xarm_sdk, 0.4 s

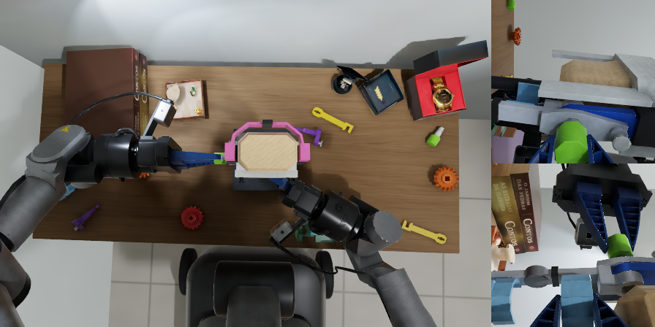R 329 11 157, 49 87 5, -6 -2 100, 22. L 341 89 202, 2 -100 0, 14 0 99, 21. Camera 292 5 858, 6 4 -100, 1 -100 -4
right.set_servo_cartesian([328.6, 11.3, 157.0, 87.4, 2.5, 150.6])
right.set_gripper_position(183)
left.set_servo_cartesian([341.1, 88.5, 201.5, 90.2, 7.8, 1.0])
left.set_gripper_position(174)

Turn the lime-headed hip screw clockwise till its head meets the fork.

right.set_servo_cartesian([327.2, 12.5, 158.0, 87.4, 2.7, 150.9])
right.set_gripper_position(72)
left.set_servo_cartesian([340.6, 88.7, 202.1, 90.4, -7.6, 0.4])
left.set_gripper_position(51)
